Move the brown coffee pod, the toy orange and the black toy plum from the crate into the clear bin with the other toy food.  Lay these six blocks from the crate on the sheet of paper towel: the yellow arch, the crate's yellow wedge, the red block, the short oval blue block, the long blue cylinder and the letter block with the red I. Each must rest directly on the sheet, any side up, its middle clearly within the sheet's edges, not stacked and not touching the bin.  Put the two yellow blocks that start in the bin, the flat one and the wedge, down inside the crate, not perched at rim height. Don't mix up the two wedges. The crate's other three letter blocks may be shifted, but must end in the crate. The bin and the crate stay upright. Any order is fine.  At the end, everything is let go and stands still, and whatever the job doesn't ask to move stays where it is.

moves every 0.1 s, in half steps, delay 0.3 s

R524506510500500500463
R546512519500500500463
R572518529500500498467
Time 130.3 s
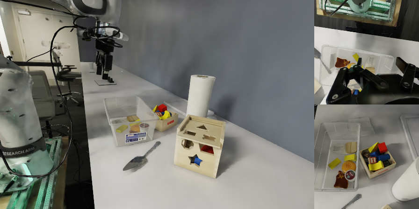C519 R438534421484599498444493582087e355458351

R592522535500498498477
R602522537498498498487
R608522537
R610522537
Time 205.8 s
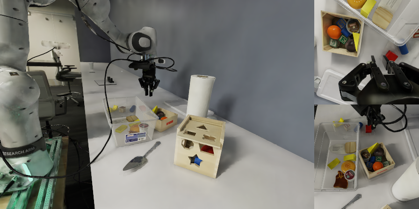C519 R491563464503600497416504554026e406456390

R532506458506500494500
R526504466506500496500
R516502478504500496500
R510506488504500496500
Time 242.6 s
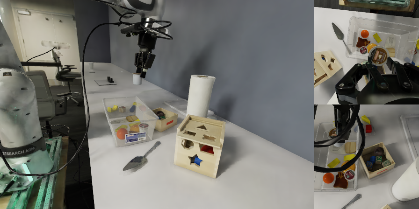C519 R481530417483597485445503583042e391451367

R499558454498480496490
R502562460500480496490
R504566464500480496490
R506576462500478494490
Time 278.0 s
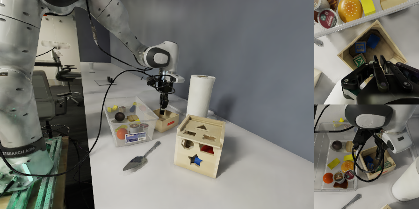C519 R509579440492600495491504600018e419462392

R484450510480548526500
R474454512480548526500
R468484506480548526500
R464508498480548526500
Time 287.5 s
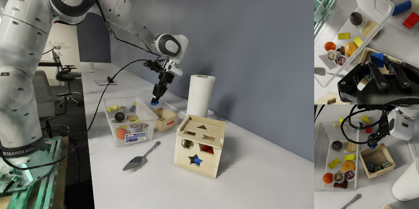C519 R498564446463592487535527590031e424467398

R467392598506454496490
R461418592506458496490
R459442584504462498490
R459462576504466498490
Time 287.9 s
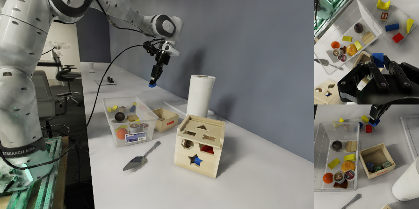C519 R493543459468593482519525595031e421467401

R473482556504472500490
R467498552504474500490
R457510550504472500490
R443516555504470500490
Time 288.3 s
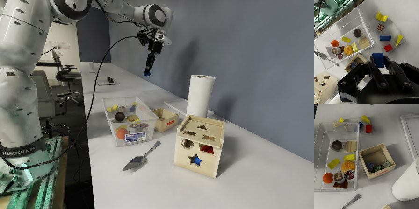C519 R484532472473594478503524597031e419467404

R451516545504474498490
R450532539506474498490
R448548531508472498490
R442560529508470498490
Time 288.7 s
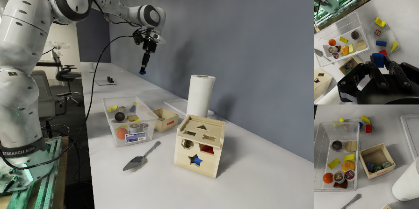C519 R477532479476594475492523597031e417467407

R450550519508474496490
R450556513508474496490
R452564509510472496490
R448576505510470496490
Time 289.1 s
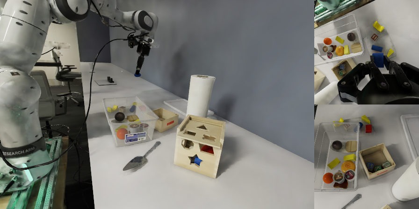C519 R469538484479594473482523595031e414467408

R458564502510474496490
R460570500510474496490
R462574498510472496490
R462584498510470496490
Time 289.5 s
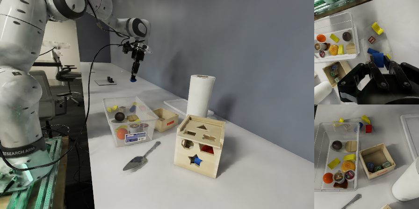C519 R462547487483594472472523593031e411465408

R468570498508474498490
R472574496508474498490
R476578498510472498490
R478588498510468496490
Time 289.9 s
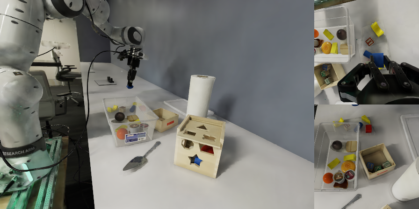C519 R457558488487595471462522590031e409464407

R480574498510474498490
R482574498508480498490
R488572502508486498490
R492570504508488500490
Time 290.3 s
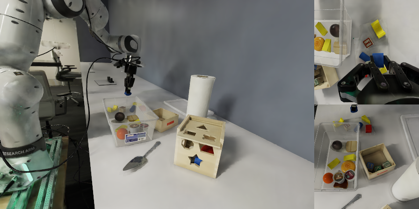C519 R454569487491595471452521585031e408464407

R494566506508490500490
R494556506506492500490
R496546506506492500490
R496538508506492500490
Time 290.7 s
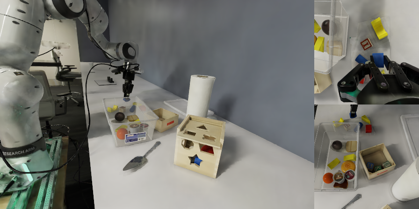C519 R452578486493596471449521583031e408465408

R496532508508494500490
R496530508508494500490
R496530508508494500490
R496530508506494500490
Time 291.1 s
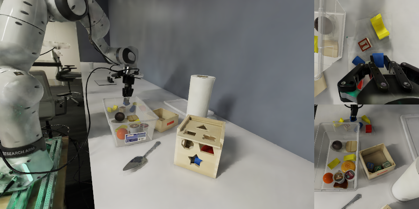C519 R452584486493595471448521583031e409466410

R498528506506494500490
R498522506506494500490
R498516508506494500490
R498512508508494500490
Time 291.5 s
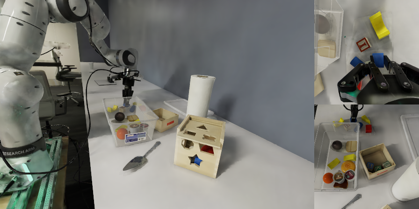C519 R452587486493596471448521583031e409467411

R498510508508494500490
R496508504506496500490
R496506500
hold
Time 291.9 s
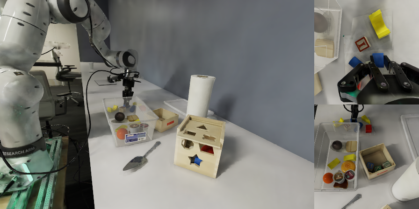C519 R452589487493596472447520582031e410467412

R500498496
R502494496
R502496496
R500496498
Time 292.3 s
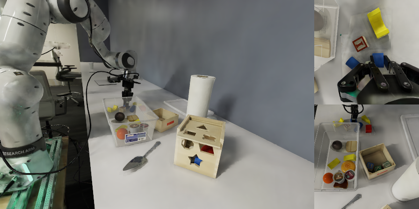C519 R451590487493596474446519582031e410467411

R498496498
R498496500
hold
hold
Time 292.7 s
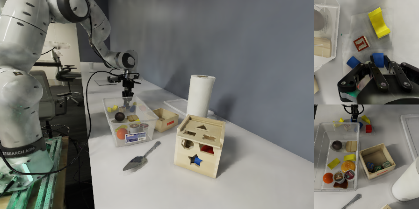C519 R452590487493596474446518582031e410467411

hold
hold
hold
R500502500500500500514
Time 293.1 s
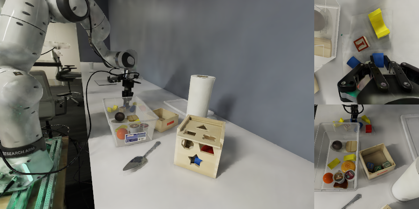C519 R451590487493596474446518582031e410467411

R500502500500500500513
R500502500500500500513
R500500500500500500507
R500474502
R498446502
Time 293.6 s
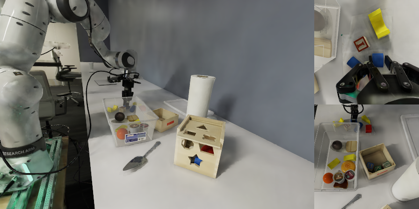C519 R451590487493596474446518582041e410467411

R502402496500492502500
R506366486500484506500
R514354456500476508500
R521358430502470512500
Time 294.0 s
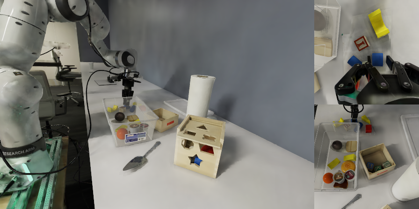C519 R452587487494597475446518582045e409465409

R521392410502472512500
R515426402500474512500
R509452398500476512500
R499474422500482510500
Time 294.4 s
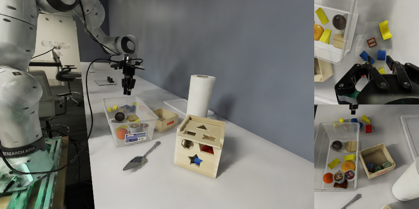C519 R455567482495597476436515575045e405460401

R499482420500484508500
R501486414500482508500
R507488404502480510500
R507488420502484508500
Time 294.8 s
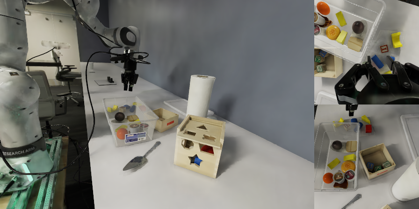C519 R458559470494597476427512568045e401455391

R509494418502484506500
R509500418504482506500
R509506410504480506500
R509506428504484504500
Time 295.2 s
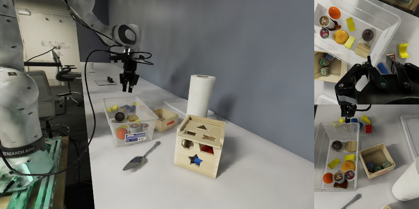C519 R459558457492597475422509561045e397453384

R511514426506484504500
R511522426506482504500
R511530416506480504500
R509524432506484504500
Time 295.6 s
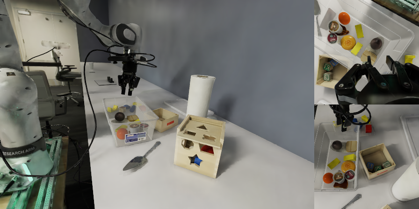C519 R461559445491596475417506555045e394451378

R507532436506482504500
R507538438506480504500
R507550432506478504500
R505540444506484504500
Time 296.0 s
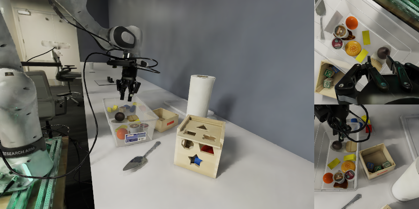C519 R462563434490596475412503548045e391451373

R503546452506490502500
R502546462504494500500
R502546468504494498500
R502542474
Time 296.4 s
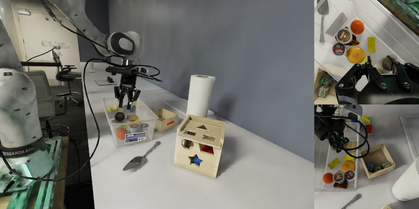C519 R462571424489596475408500540045e390450371

R504534478
R506528484
R510522488
R510520492
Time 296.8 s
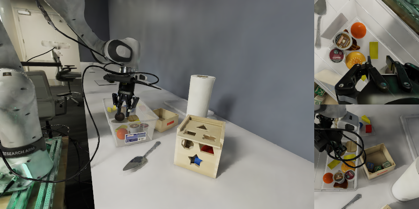C519 R461578419490596476407500537045e390450370

R512520494
R512520496
R512522496
R512520496
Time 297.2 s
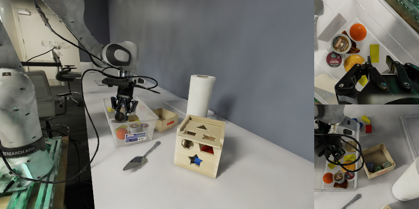C519 R460581417490597476407500537045e390450370

R514514498
R516508498
R516504500
R516504500
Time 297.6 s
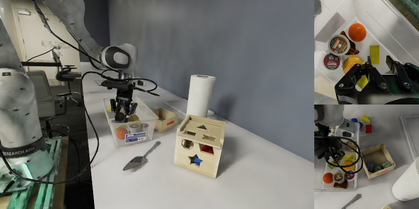C519 R460584417490597476407500537045e391450370

R516504500
R514504500
R510502502
R508500502
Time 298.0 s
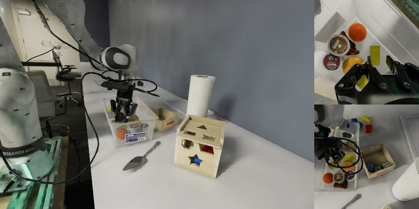C519 R460584417491597477407500537045e391451371

R506498504
R504498504
hold
hold
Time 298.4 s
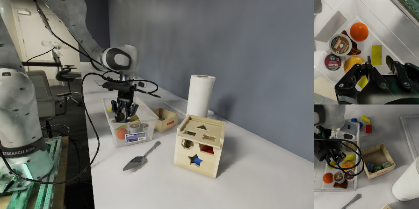C519 R461585416491597477407500537045e392451371

hold
hold
hold
hold
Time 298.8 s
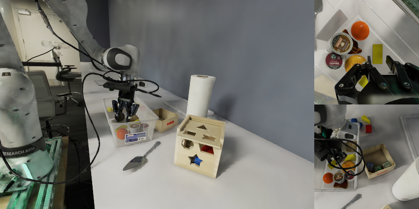C519 R462585417491597477407500537045e393451372

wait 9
R494502498500502502500
R492506498500504504500
R492512498
R494518496
R494520498
R496522496
R496524496
R496524496
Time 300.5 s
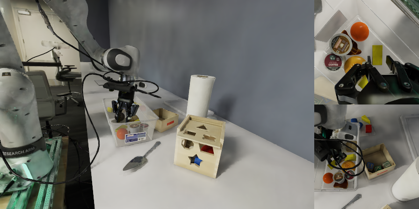C519 R461586416490597476407499537045e393451372

R498526496504504500500
R500528496506504498500
R500526496506504498500
R500522496506504498500
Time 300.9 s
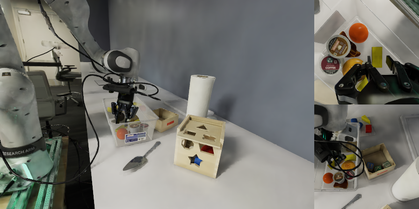C519 R460588415488596475407498537045e394451373

R500518498506504498500
R502514500506504498500
R502512500506502498500
R504512500506502498500
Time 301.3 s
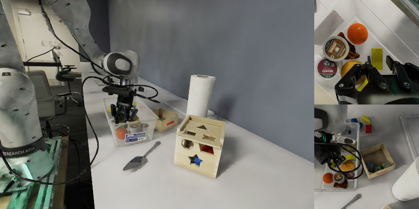C519 R460590414488596475407498537045e395451374

R504512500506502498500
R502510500
R500506500
hold
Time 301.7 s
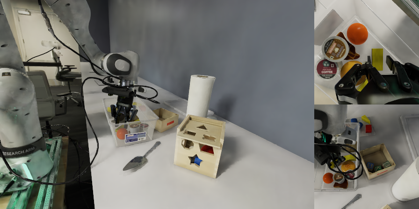C519 R460591414488596476407498537045e395451374

hold
R498498502500500500460
R498498500500500500460
R498498500500500500460
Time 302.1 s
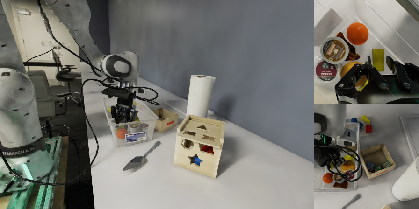C519 R460592414488597477408498538045e395451374

R498498500500500500469
R498498500500500500471
R498498500500500500471
R498498500500500500471
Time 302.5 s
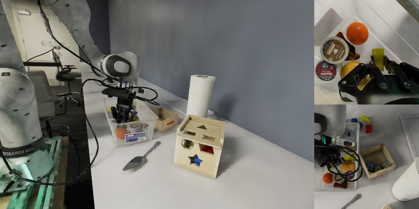C519 R460592414488597478408498538028e395451374

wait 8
R496482498
R494464496
R502432502500506498490
R510404506500512500490
R534380518502522498490
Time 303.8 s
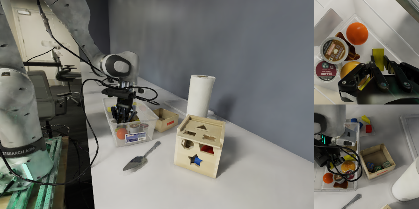C519 R460591414489597478408498538028e394451373

R558366531504532498490
R580366539504540496490
R591372545502544498490
R601386549502544498490
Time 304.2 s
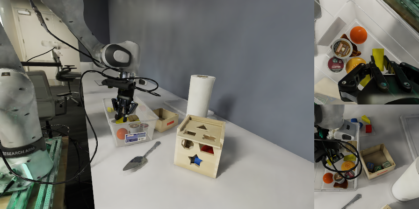C519 R462579416488597481410497543028e390450368

R607400555500544500490
R607428553498542502490
R605454553496538504490
R601472551496534504490
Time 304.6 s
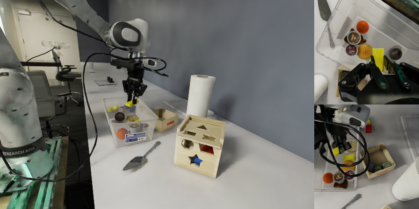C519 R473558423489599490419497559028e389450367

R578488537494526506490
R576510537494526506490
R578526539496528504490
R586538543496530504490
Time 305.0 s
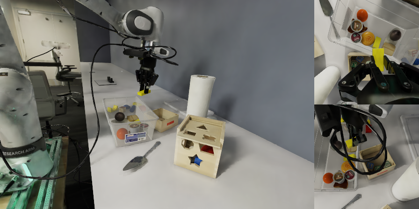C519 R486549430489599495429496570028e396451373

R582560539498532502490
R578580537498532500490
R570596533498532500490
R558604527500532498490
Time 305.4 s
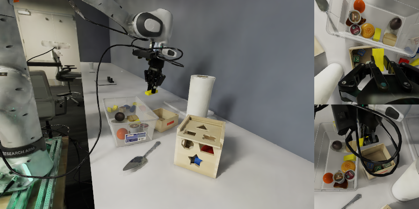C519 R495550435487599497437494578028e403453379

R550608523500532498490
R540588516500528498490
R530586512498522500490
R522584508498518500490
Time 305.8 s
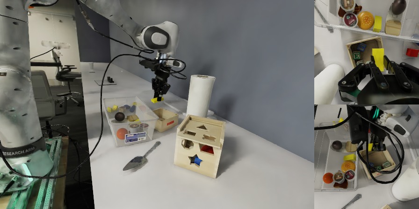C519 R503562439487599501448492585028e411457385

R516566506498514498490
R514566504496512498490
R510562502496510500490
R510556502496508500490
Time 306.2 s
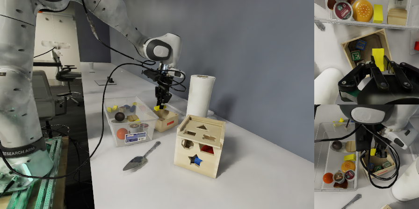C519 R506573441487599503455491589028e416459389

R508554502496506500490
R508550502496506500490
R508546504498506500490
R508542504498506500490
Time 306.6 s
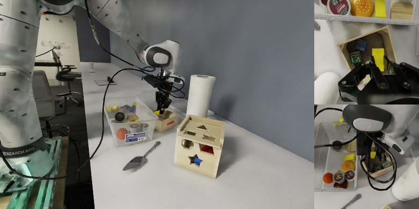C519 R506580441488599503457492590028e419461390

R506538502
R504538502
R502538500
R502538500
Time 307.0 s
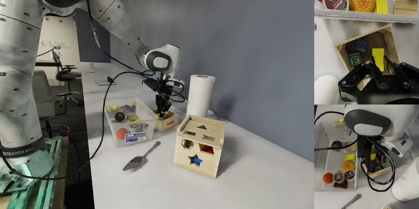C519 R506584441488599503458492590028e420462392

R502532502
R504528502
R504522504
R506520504
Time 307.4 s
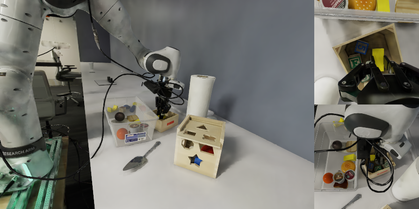C519 R506586440488599503458492590028e421463392

R504520504
R504520504
R504518504
R504514502
R504506502
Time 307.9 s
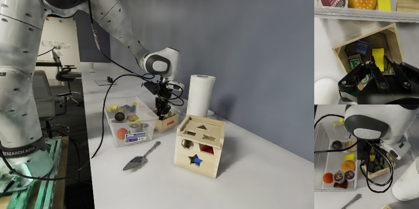C519 R506587440488599503458492590028e421463392

R504500502
R504496502
R504494502
R504496500
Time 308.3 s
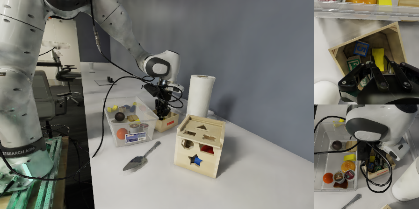C519 R506590441488599503459492591028e422464393

hold
hold
hold
hold
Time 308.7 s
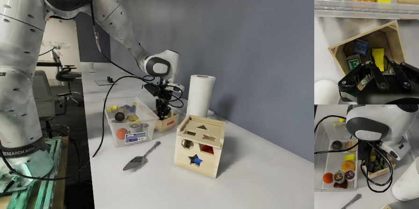C519 R507589441488599503460492591028e422464393

R498502498498498500514
R498502498498498500513
R498500498498498500513
R498498498498500500506
R496474496
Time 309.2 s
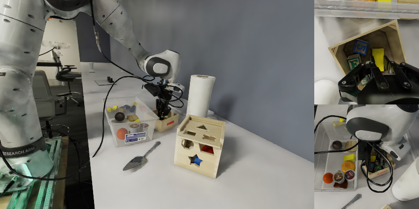C519 R507590441488599503460492591032e422464393

R494450494
R490408494500500494500
R486372494502500486500
R468350490502502478500
